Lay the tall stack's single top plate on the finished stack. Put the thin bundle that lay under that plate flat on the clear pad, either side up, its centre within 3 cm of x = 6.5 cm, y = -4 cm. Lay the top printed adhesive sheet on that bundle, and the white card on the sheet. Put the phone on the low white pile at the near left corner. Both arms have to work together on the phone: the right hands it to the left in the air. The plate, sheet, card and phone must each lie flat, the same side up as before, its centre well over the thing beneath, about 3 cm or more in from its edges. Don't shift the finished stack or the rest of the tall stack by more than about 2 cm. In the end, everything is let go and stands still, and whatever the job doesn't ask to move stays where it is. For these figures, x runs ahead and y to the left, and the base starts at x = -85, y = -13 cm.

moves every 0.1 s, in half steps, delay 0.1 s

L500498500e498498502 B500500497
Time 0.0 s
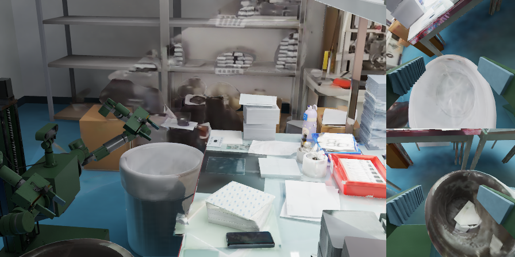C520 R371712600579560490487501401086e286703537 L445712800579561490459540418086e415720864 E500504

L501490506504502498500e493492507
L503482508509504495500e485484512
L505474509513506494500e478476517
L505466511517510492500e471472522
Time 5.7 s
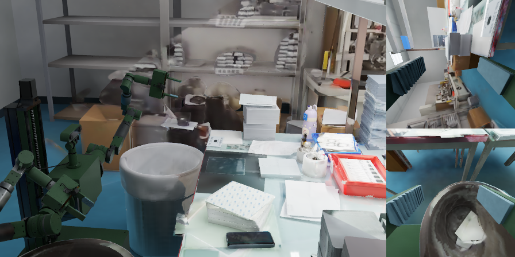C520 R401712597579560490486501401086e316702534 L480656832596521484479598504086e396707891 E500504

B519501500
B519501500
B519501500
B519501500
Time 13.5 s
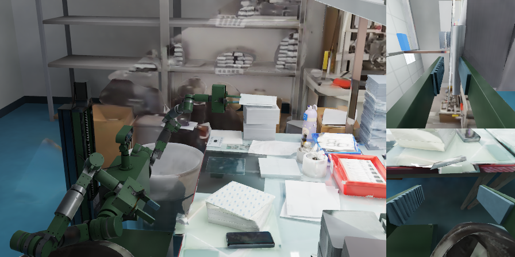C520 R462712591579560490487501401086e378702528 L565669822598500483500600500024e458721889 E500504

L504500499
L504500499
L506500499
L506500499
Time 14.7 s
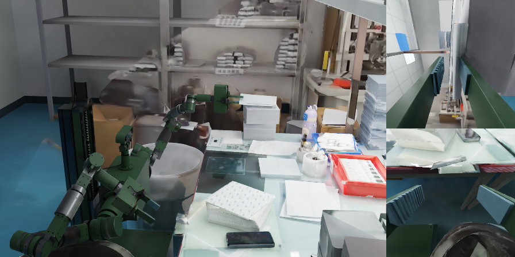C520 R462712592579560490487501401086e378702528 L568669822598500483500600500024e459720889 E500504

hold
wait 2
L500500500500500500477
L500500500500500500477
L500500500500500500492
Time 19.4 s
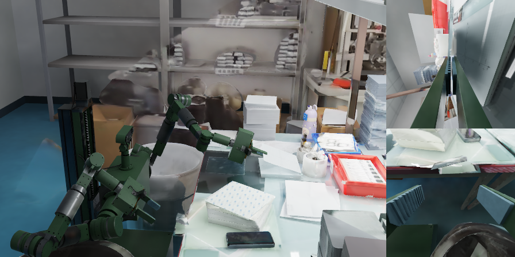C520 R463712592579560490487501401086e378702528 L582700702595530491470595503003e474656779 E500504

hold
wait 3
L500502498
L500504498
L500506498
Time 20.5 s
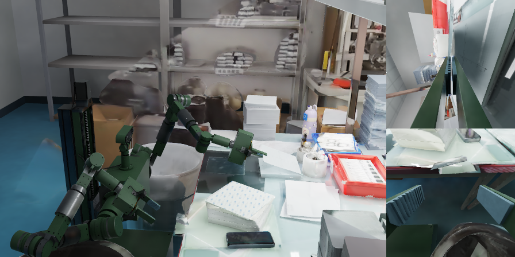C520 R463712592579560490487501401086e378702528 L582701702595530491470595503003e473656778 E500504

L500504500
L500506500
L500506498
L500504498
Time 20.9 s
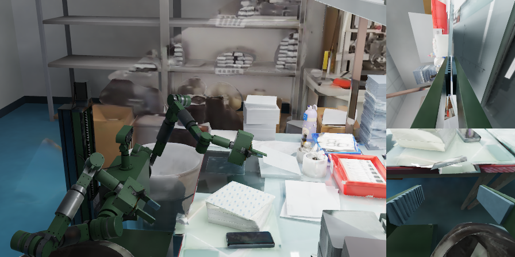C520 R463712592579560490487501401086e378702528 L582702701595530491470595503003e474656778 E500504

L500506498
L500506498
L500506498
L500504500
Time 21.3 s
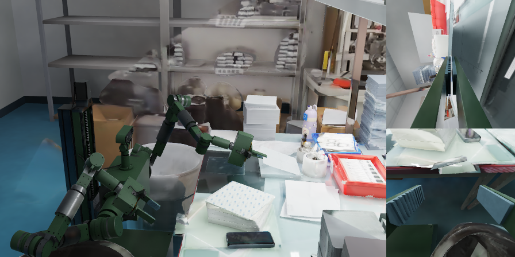C520 R463712592579560490487501401086e378702528 L582703701595530491470595502003e474656777 E500504

hold
hold
hold
hold
L500508500502502516540
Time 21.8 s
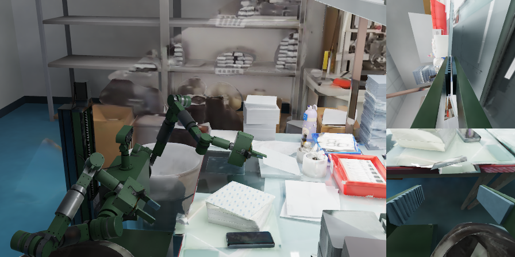C520 R463712592579560490487501401086e378702528 L582703701595530491471596502003e475657777 E500504

L498514500504502532540
L498514502500498536536
L498516500500498536517
L490510501499500522500
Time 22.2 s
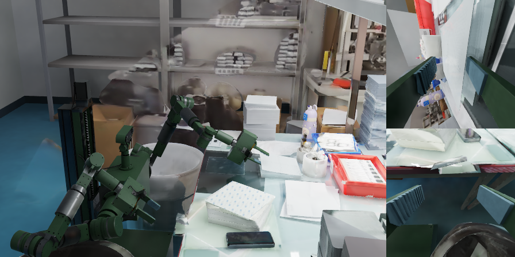C520 R463712592579560490487501401086e378702528 L582706701585552492448585507052e478658779 E500504

L482504502499500506500
L488500501
L490498501
L486498502
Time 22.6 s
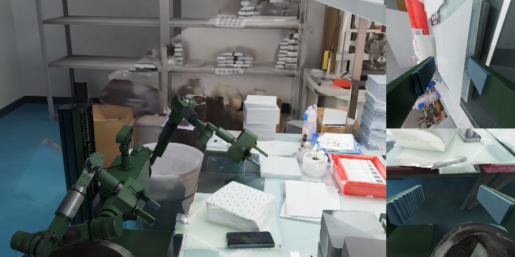C520 R463712592579560490487501401086e378702528 L579707701583555492446584506052e479659780 E500504

L486498500
L488492499
L490486501
L492480501
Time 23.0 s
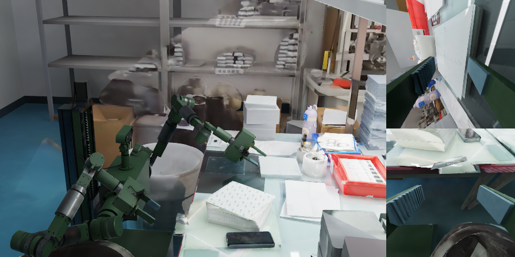C520 R463712592579560490487501401086e378702528 L576706702583555492446584506052e478658781 E500504

L496478500
L496478500
L496480500
L498488500
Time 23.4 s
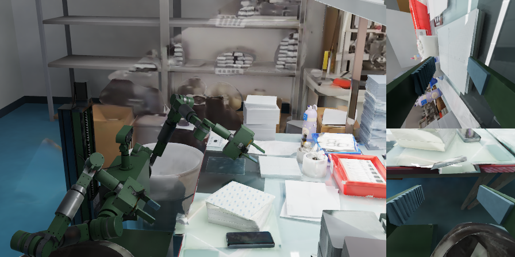C520 R463712592579560490487501401086e378702528 L576702702583554492446584506052e477657781 E500504

hold
hold
hold
L505488511500498498500e497496506
L520454548499496492500e485488528
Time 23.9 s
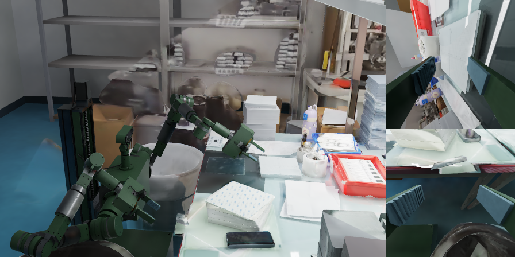C520 R463712592579560490487501401086e378702528 L576700702584554492446584506052e475656784 E500504

L537408600502492482500e469476558
L545366654503488473500e450468587
L542338700502486469500e434466613
L527324745502484469500e416472636
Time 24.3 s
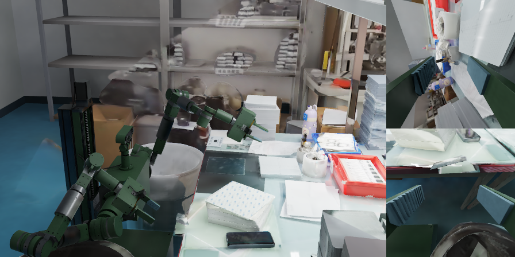C520 R462712592579560490487501401086e378702528 L585675732592539499461592504052e466652800 E500504

L506328782500482470500e405484653
L482346805498482470500e394502667
L461382813499484474500e391526673
L446428807497488480500e393552675
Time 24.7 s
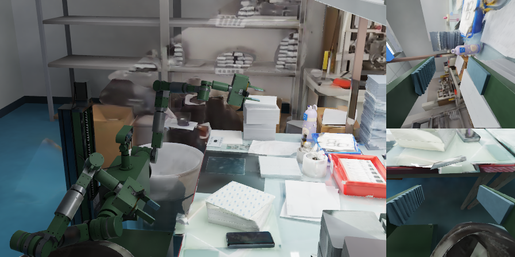C520 R462712592579560490487501401086e378702528 L583644794597519512480598502052e447653832 E500504

L441476782496494484500e403578672
L446520741494500487500e418600664
L458558691493508491500e438618649
L472582632493516493500e460628632
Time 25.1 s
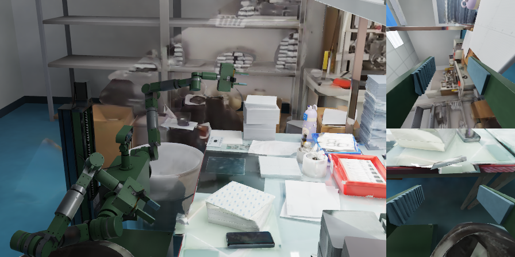C520 R463712592579560490487501401086e378702528 L572647846599511512489599500052e430670865 E500504

L487590576495522491500e484630611
L501588524497526490500e503626590
L508576485497528490500e519614570
L509560459499528490500e528596551
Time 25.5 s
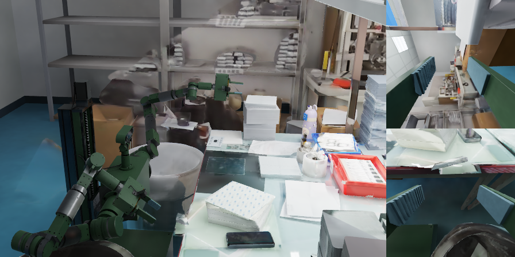C520 R463712592579560491487501401086e379702528 L571665855600505495495600499052e427694885 E500504

L508544449501524492500e530576535
L504528453501518494500e527554523
L503514471500512496500e518532512
L501504488e507512505
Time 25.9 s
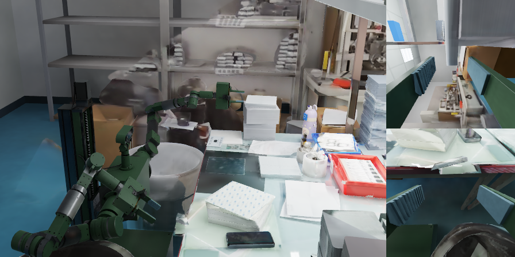C520 R463712592579560491487501401086e379702528 L572672846598501481500600501052e432707891 E500504

hold
hold
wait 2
L508500499
L516500496
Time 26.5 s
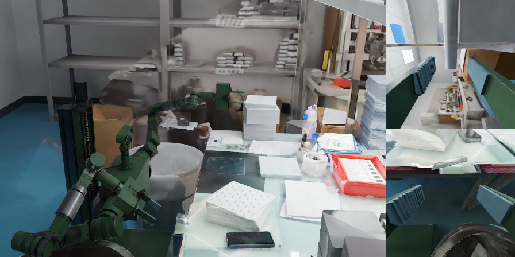C520 R463712592579560491487501401086e379702528 L572672846598500480500600500052e433708891 E500504

L515502494
L515502494
L514502496
L514502496
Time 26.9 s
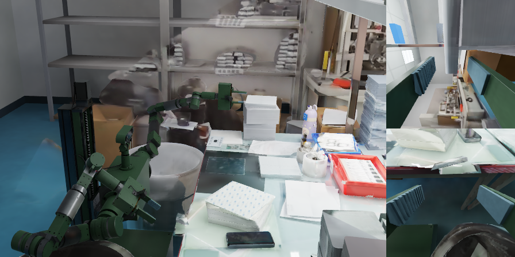C520 R463712592579560491487501401086e379702528 L576672844598500480500600500052e435707891 E500504

L512502497
L510502499
L510502499
L508500497
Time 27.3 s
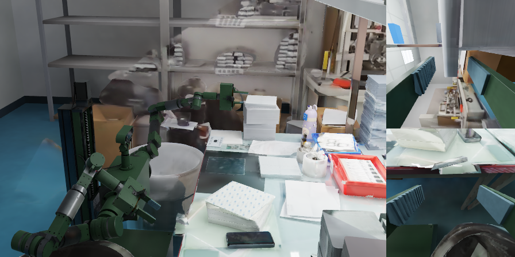C520 R463712592579560491487501401086e379702528 L578672844598500480500600500052e436705890 E500504

L508500497
L508500499
L506502499
L504502500
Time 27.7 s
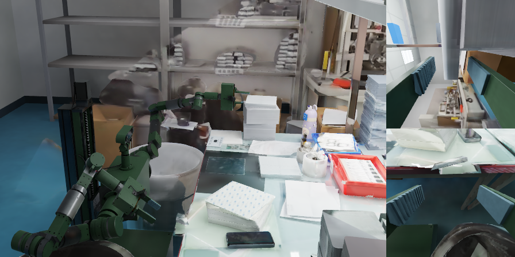C520 R463712592579560491487501401086e379702528 L579672844598500480500600500052e437704889 E500504

L504500500
L506500499
L506500499
L504500498
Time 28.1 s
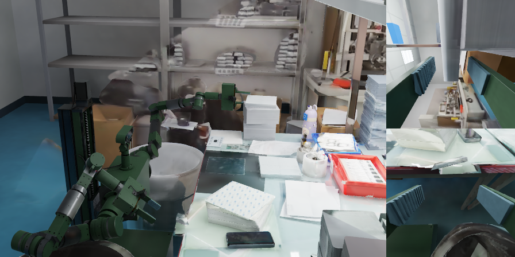C520 R463712592579560491487501401086e379702528 L580672844598500480500600500052e438703889 E500504

L504500498
L506500499
L506500499
L504502500
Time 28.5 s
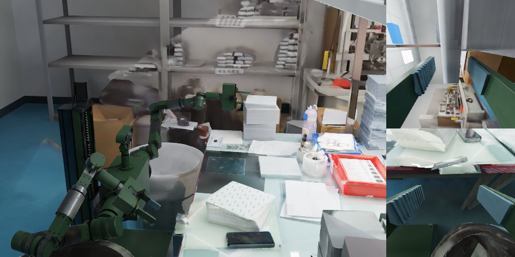C520 R463712592579560491487501401086e379702528 L581672843598500480500600500052e438702888 E500504

L504502500
L506500499
hold
hold
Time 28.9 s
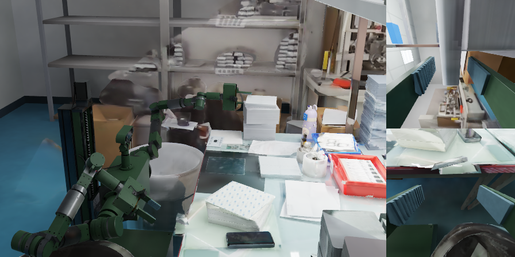C520 R463712592579560491487501401086e379702528 L582672843598500480500600500052e439702888 E500504

hold
hold
hold
L500500500500502500460
L500500500500502500460
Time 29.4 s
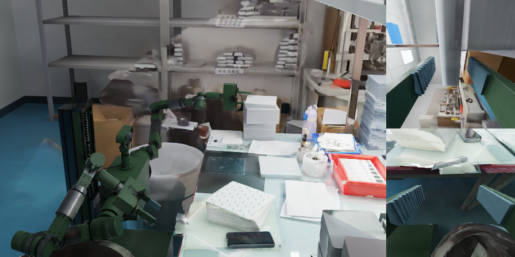C520 R463712592579560491487501401086e379702528 L582672843598500480500600500037e439701888 E500504

L500500500500500500463
L500500500500500500479
L500500500500500500479
L500500500500500500479
